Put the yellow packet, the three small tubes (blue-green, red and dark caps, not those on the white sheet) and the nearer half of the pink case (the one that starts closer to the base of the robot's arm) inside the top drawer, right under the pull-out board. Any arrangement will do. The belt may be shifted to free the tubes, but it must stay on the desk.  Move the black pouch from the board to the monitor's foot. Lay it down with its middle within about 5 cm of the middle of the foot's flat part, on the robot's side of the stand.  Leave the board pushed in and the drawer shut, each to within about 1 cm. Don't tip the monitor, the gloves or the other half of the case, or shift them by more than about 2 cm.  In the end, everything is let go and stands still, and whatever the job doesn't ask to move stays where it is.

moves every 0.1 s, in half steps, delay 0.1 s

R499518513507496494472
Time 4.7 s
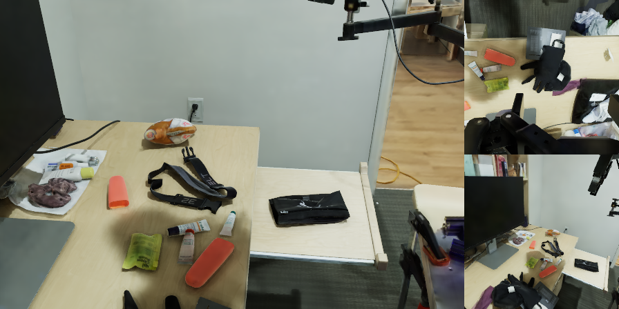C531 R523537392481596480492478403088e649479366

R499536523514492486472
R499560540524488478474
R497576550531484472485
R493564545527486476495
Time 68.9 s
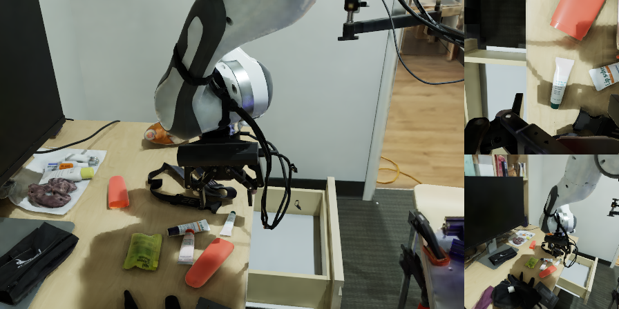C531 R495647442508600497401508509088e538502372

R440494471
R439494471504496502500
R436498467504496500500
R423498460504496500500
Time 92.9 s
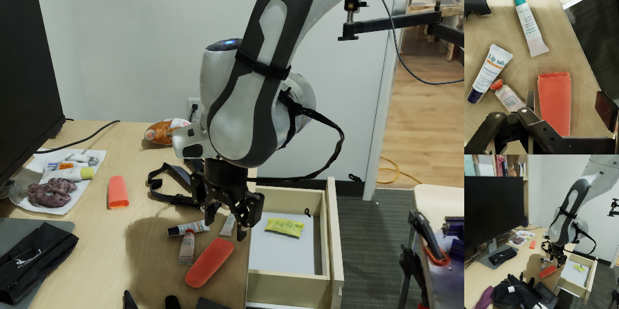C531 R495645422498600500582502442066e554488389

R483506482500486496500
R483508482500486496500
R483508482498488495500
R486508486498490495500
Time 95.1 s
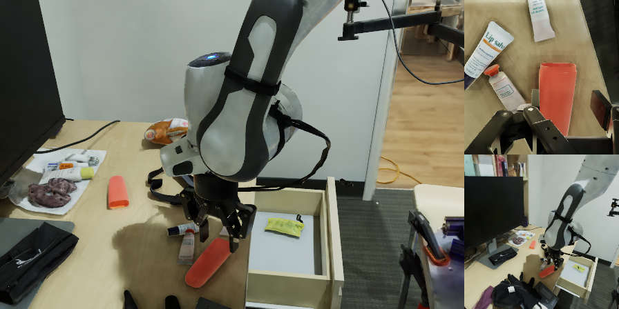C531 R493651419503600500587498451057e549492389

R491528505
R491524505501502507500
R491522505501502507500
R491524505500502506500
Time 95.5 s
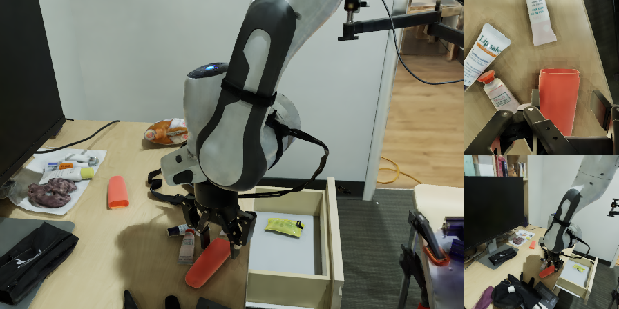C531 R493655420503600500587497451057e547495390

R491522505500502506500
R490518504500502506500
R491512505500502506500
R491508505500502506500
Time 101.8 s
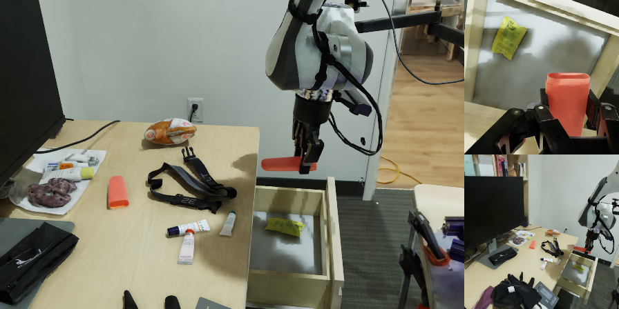C531 R537644478491600502513503401041e569489413

R523576561496542505490
R511572548496536505490
R500588537498536506490
R492600529500536506490
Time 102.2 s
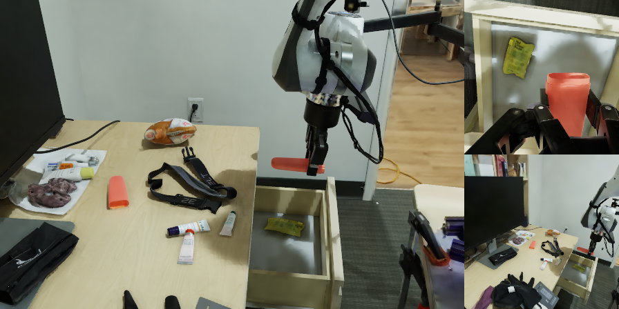C531 R543651484490600501495501400041e568495419

R489608526501538507490
R488616525502536505490
R488620525502534505490
R485622526502534505490e507610574
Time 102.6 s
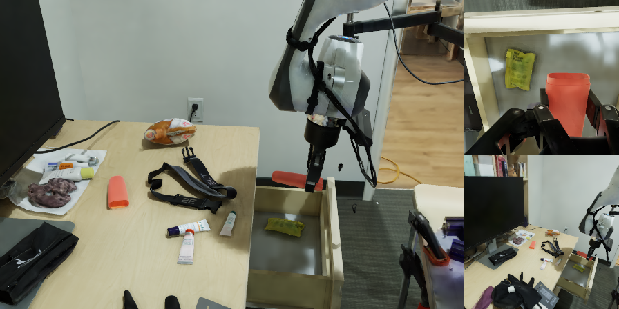C531 R544665484489599502477500403041e567506427

R483622526502526505490
R481622527502518505490
R481622527502510505490
R480596528502506505490
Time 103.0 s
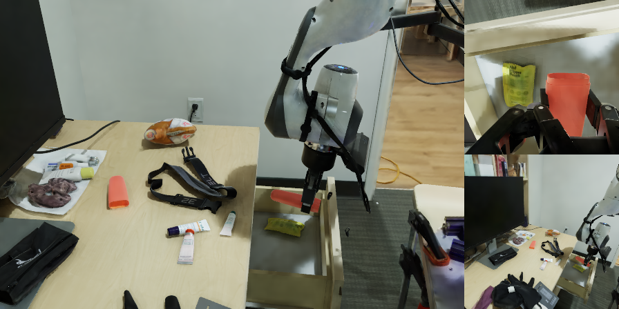C531 R543678484490599503468499405041e566516433

R478596528502506505490
R476596527504504506490
R477598525504504506490
R480588522505504504490
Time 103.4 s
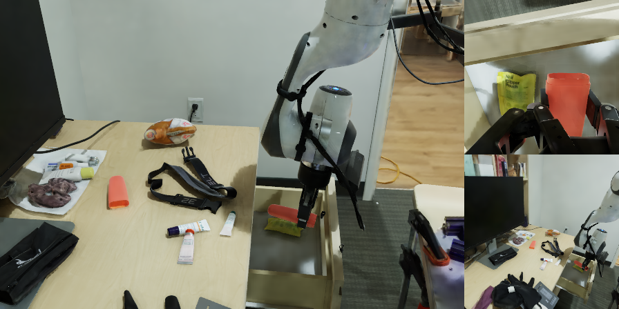C531 R542690485489599502467499405041e565527437

R483582521505504504490
R483572521505504504490
R481564520504504506490
R481554520502504505490
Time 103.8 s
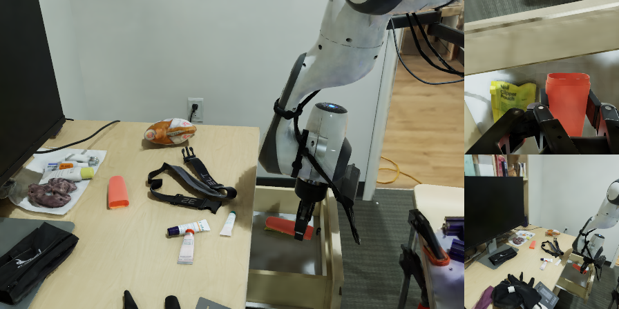C531 R541699485489599503467499405041e564536439

R484548519502504505490
R486544518503504503490
R486542514503504503490
R487540512
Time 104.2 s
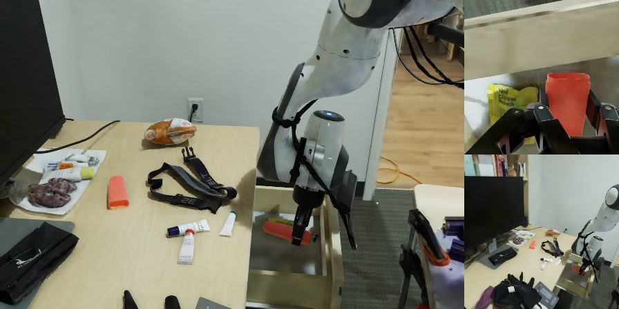C531 R540704486489599503467499405041e564542439

R487540512
R487538512
R487532510
R488526508
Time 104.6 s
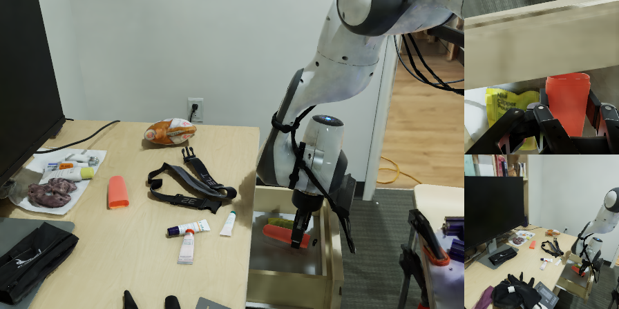C531 R539707487489599503467500406041e564544439

R488522508
R488520508
R488518508
R489518506
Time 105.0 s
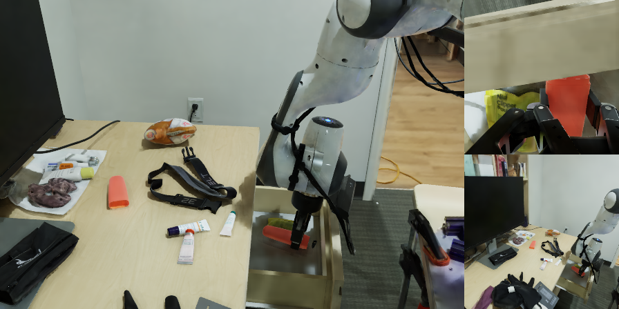C531 R539707487489599503467500406041e564545439

R493518506
R498514506
R500508506
R502502505
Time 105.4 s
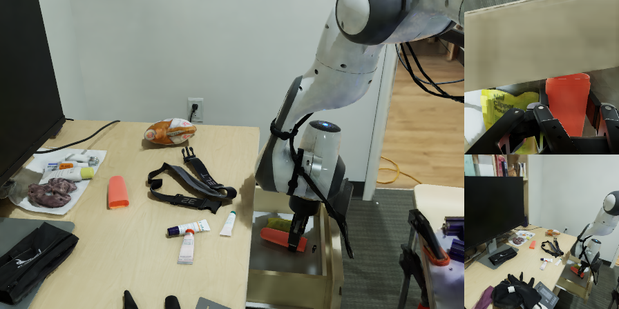C531 R538710487488599505466500406041e564548440

R503500503
hold
hold
hold
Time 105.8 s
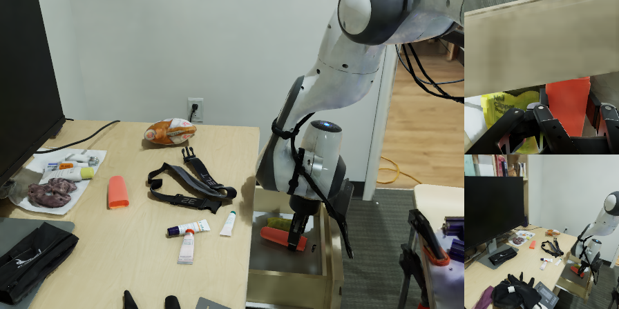C531 R538710488488599505465500406041e565548440

hold
hold
R500500496500498500514
R500500496500498500514
R500500496500498500514
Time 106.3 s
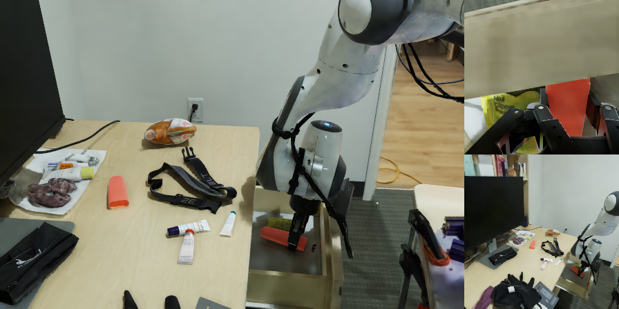C531 R538710488487599505465500406044e565548440

R501500498500498500508
hold
R498494504
R498494504
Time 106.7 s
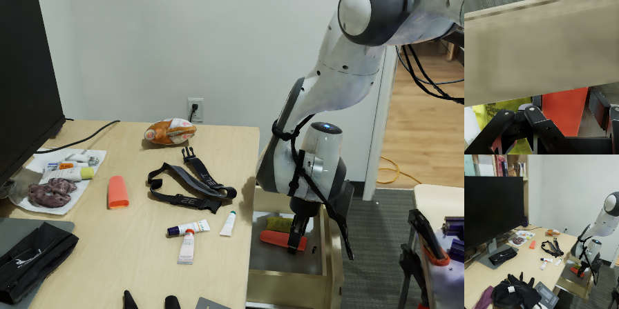C531 R538710487488599505466500406055e565548440

R499494502
R499494502
R499494502
R499494502
R502470501
R503444499
R502416496
R502394490
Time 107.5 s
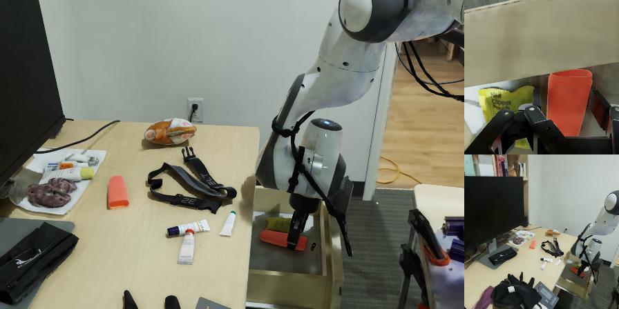C531 R538707489487599506466501406055e565546440

R496368483
R492352477
R488342456493508497500
R487340436491516496500
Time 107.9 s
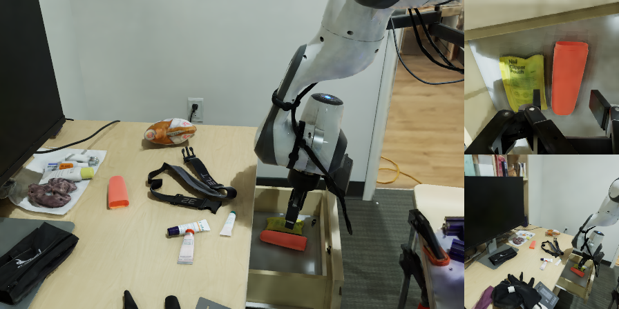C531 R535691492486599508467503406055e565532438

R491350406490532494500
R494360383488544493500
R498370367488550493500
R504408394490540494500
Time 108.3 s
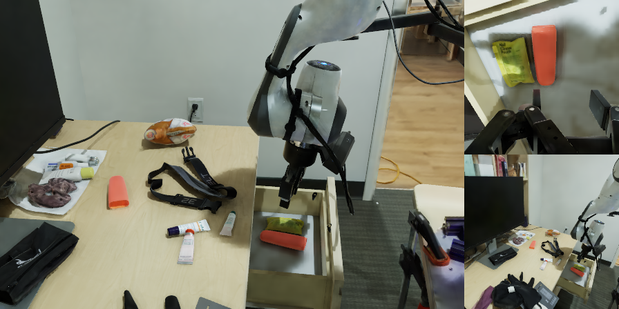C531 R531671483488599507456501410055e561513428

R506408395491542496500
R504408396491546496500
R496400388489554495500
R474408388491552496500
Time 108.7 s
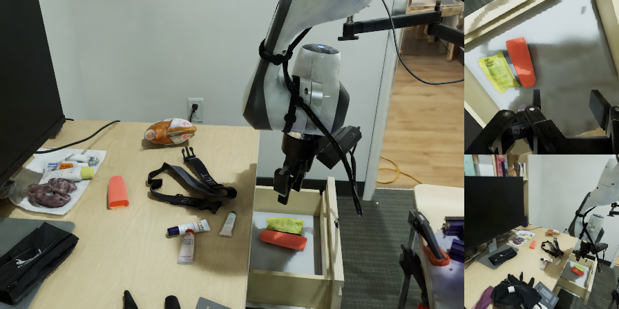C531 R530659470491599507440500420055e557500414

R456422391490550498500
R455440404492544499500
R451462419493542497500
R446476431493542497500
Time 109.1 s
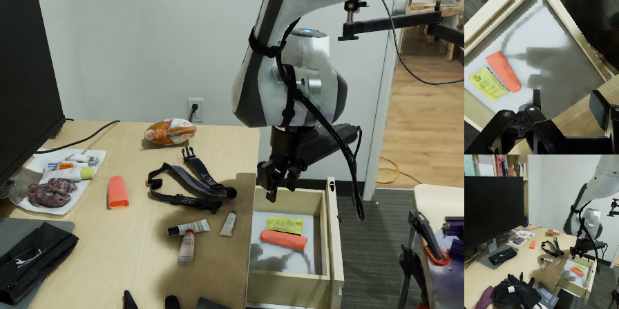C531 R523649456493600506424499435055e554491398

R437484438493542497500
R429490441493540495500
R421492446493540495500
R416496451493538495500
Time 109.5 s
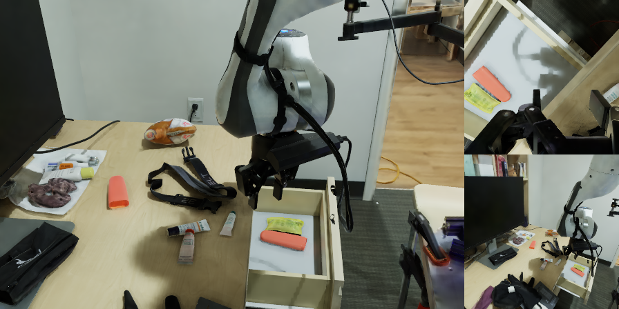C531 R512646445495600504413498452055e550491388

R439502469495530496500
R440508471496530494500
R439510471496532494500
R424508465497534492500
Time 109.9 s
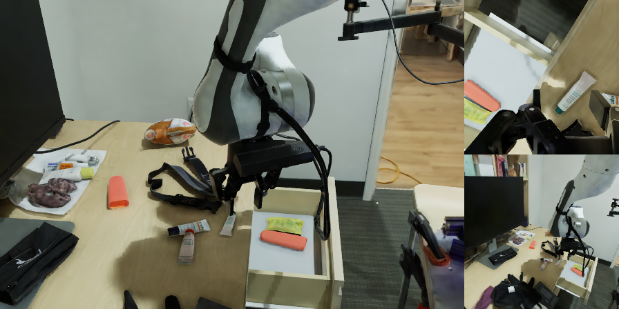C531 R503646440496600503407497462055e547491382

R438508472498526495500
R435508469499528493500
R435508469499530493500
R435508469499530493500
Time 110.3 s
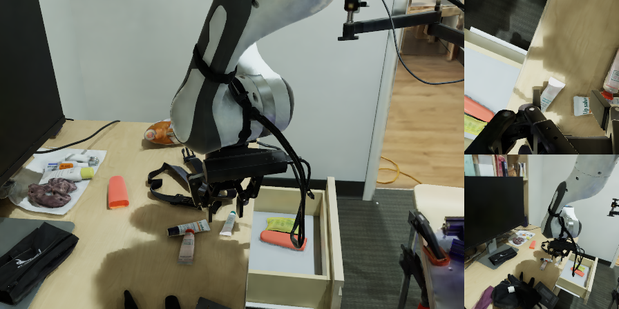C531 R494646434497600502403497474055e544494377

R436506472499528493500
R445506475499524493500
R456506482499522493500
R462506487499518493500
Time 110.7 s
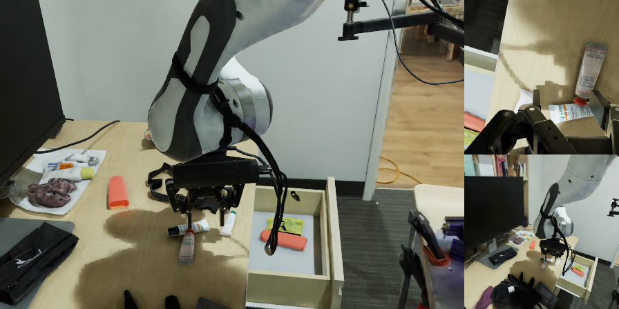C531 R484647429498600500401498487055e541497372

R470504490500516494500
R473504491500514496500
R476502490500512496500e488514487
R479502489500512496500
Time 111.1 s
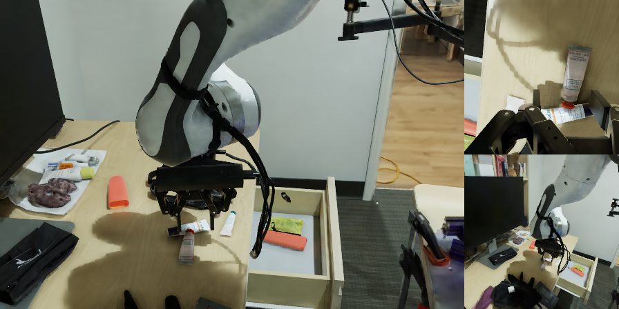C531 R481647428498600500400498491055e540499371

R477502486498512495500
R478502485498512495500
R484502487498508495500
R487504488500506494500
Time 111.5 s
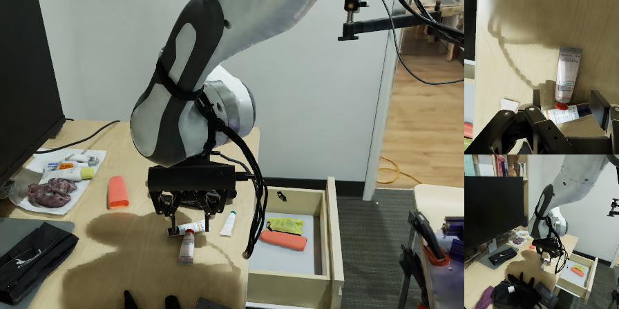C531 R479647427498600500400498495055e539500371

R492504493500506494500
R494502493500506494500
R494502493500506496500
R495500496500506496500
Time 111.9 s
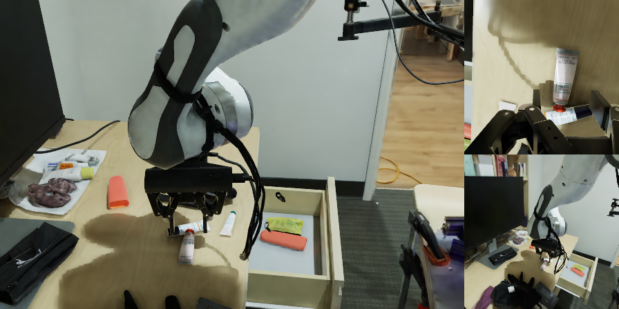C531 R478647426499600500400499495055e539500370

R495500496
R496500498
hold
hold
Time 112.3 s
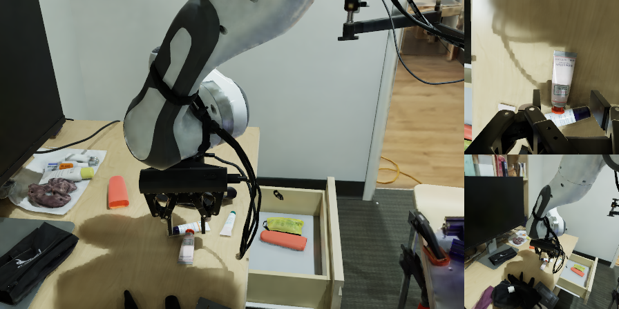C531 R477647426500600500400500497055e538501369

hold
hold
hold
hold
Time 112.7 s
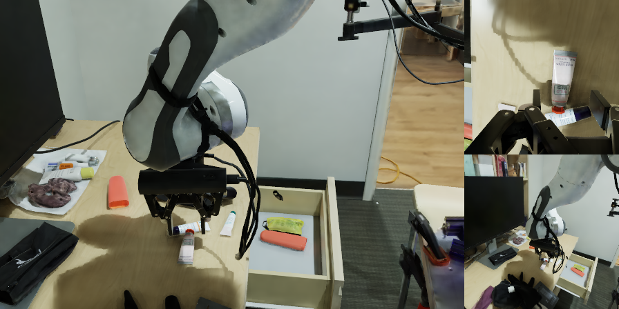C531 R477648426501600500400501498055e538501368

hold
R501508498500506500490
R502514496500514500490
R502528496500512500492
R500536496499508502500
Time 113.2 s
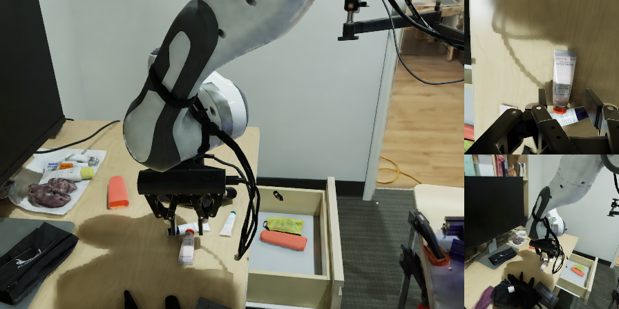C531 R478648426502600500400502502045e538502368

R495538496
R491530494
R490528498498504504500
R487524501500504506500
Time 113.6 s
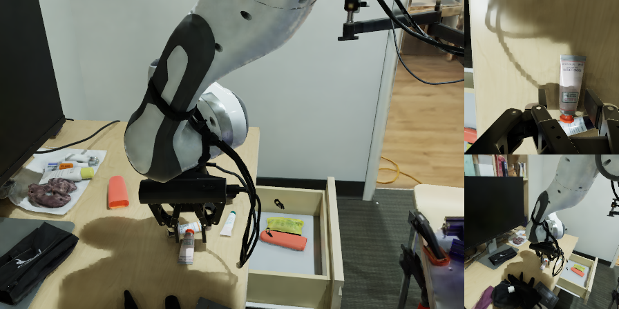C531 R479652425504600500400504502045e536504368

R487526501500504506500
R487522501500504506500
R488524502499504508500
R488524502499504508500
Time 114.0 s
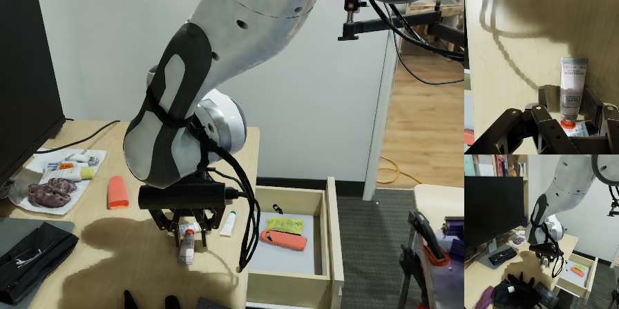C531 R479655425504600500400504502045e535506368

R488520504499502508500
R488516504499502508500
R486512503499502508500
R486510503499500508500
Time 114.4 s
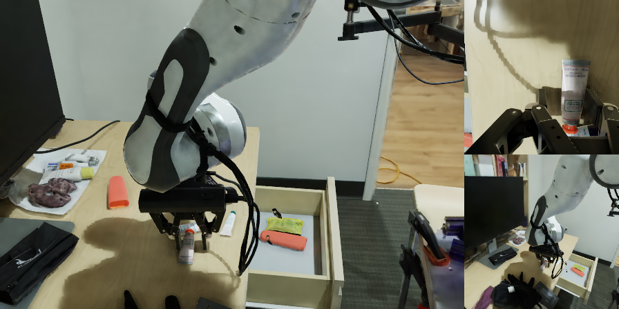C531 R479656425504600500400504503045e534507369

R487508501501500509500
R488508502501500507500
R493506501
R497504503
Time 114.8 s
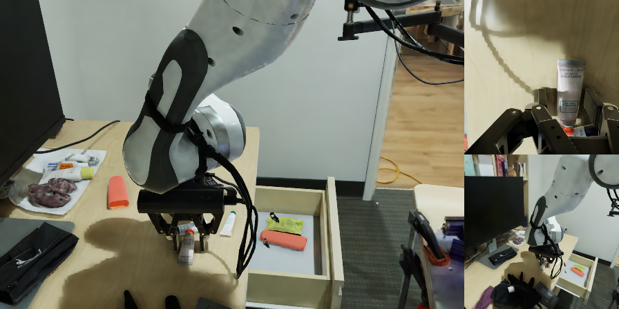C531 R478657425502600500400502504045e534508369

hold
hold
hold
hold
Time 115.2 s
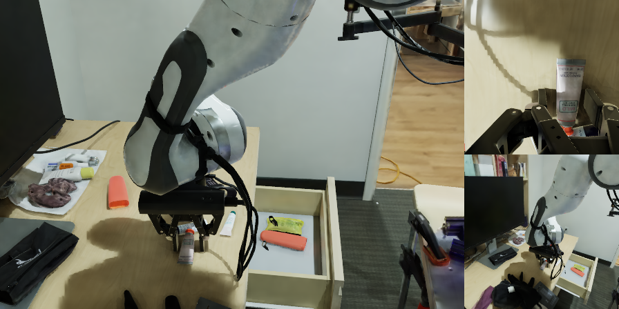C531 R478657426501600500400501503045e534508370

hold
hold
R501500498498500499460
R501500498498500499460
R501500498498500499460
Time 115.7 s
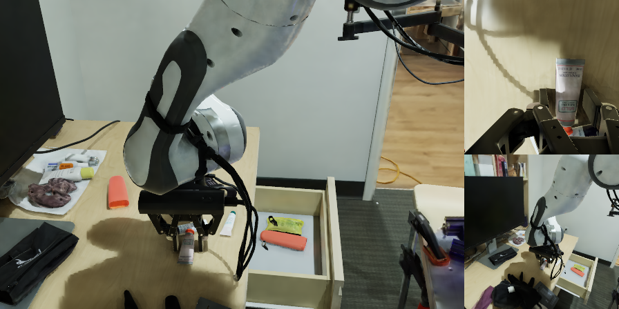C531 R478657426501600500400501503032e534508370

R501500498498500499469
R503500497498500499475
R503500497498500499476
R503500497498500499476
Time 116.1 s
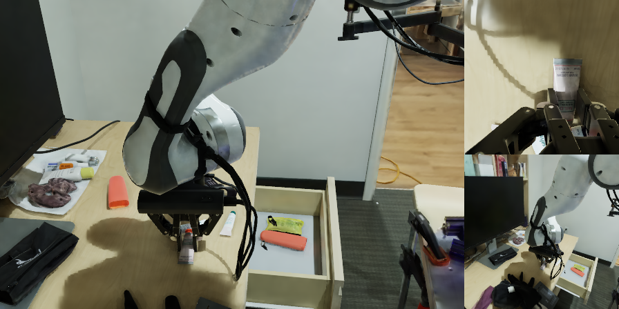C531 R477657426501600500400501503024e534508370

R503500497
R503500497
R503500497
R503500497
R503500497
R503500497
R503474499
R504446500
R513424510500496500490
R526404521502492501490
R550416537504480500490
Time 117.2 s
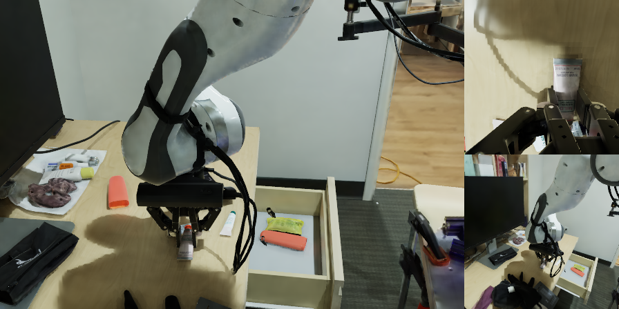C531 R477654427500600499400500503024e536505371

R569436548506472500490
R575458550506468500490
R578474558508466501490
R577482566510464502490
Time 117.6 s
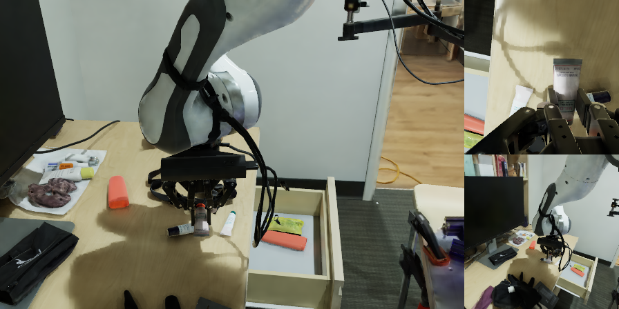C531 R485646433500600498400500491024e540499374

R575484570509464504490
R572486568509462504490
R570484567509462506490
R568482567509462506490
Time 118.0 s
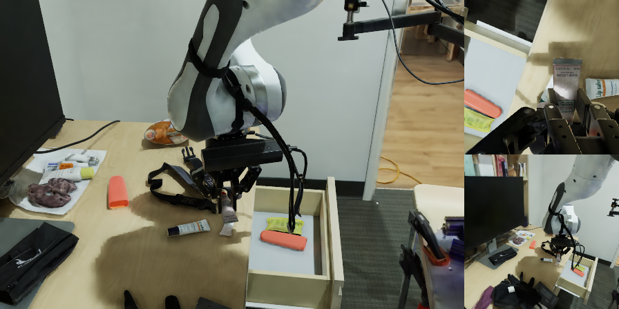C531 R497647444500600500404500474024e543496380

R546482547509472506490
R546482547509472506490
R547482549509470506490
R556484558511466505490
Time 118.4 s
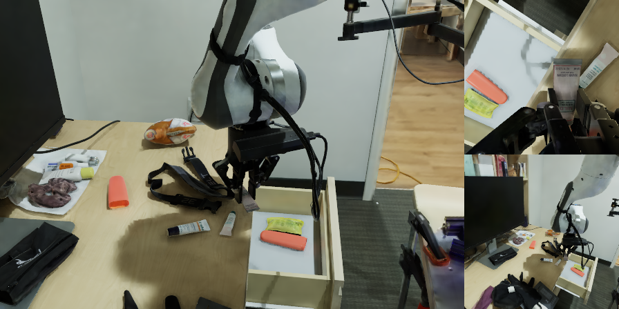C531 R507647453497600500410498457024e546495389

R544484546509476504490
R549484550509474504490
R550484553509472506490
R558484560510466506490
